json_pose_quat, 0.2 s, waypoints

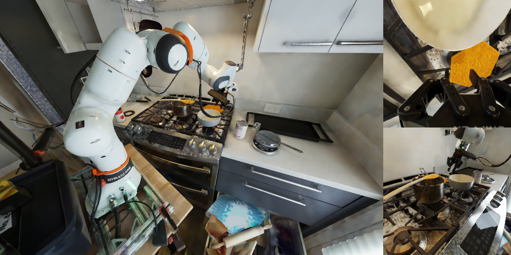R 771 -11 135, 24 25 -94, 0 97 26, 46. Camera -13 -456 570, 58 56 -59, 68 -73 -2
{"arm": {"position": [0.771, -0.011, 0.135], "rotation": [0.122, 0.015, 0.984, 0.128], "gripper": 0.046}}

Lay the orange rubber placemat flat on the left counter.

{"arm": {"position": [0.779, -0.011, 0.132], "rotation": [0.128, 0.013, 0.983, 0.134]}}
